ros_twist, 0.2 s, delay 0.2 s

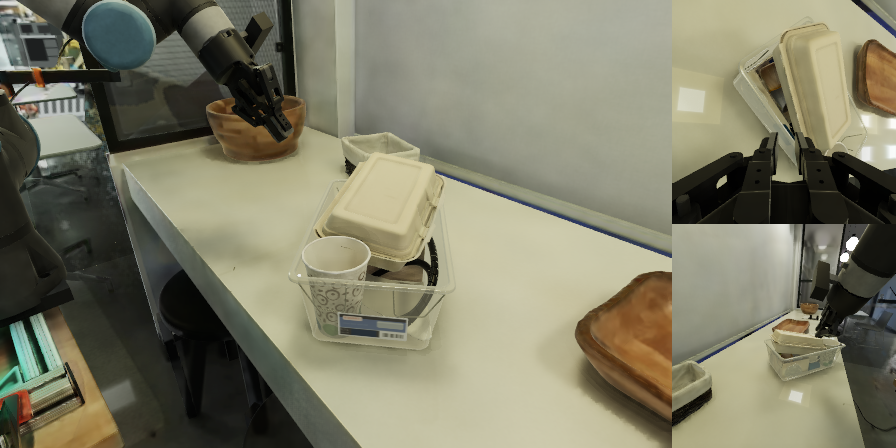R 405 -120 232, 26 -57 -78, -3 -81 58, 17. Camera 28 -678 402, 59 67 -46, 74 -67 -3

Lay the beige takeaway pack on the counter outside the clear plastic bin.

twist: {linear: {x: 0.009, y: -0.013, z: -0.011}, angular: {x: -0.03, y: 0.00, z: 0.06}}
gripper: {position: 0.017}
